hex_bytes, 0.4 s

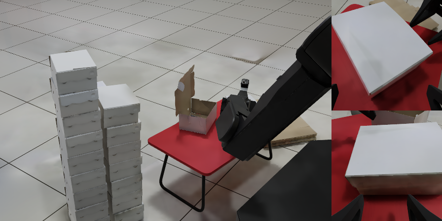R 391 819 1465, -90 37 -23, -24 1 97, 49. L 280 786 1376, 26 62 74, 94 0 -33, 100. Camera 871, -1 49 87, 100 1 0

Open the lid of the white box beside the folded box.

8008008008008008007F97EA7F0806801807804005
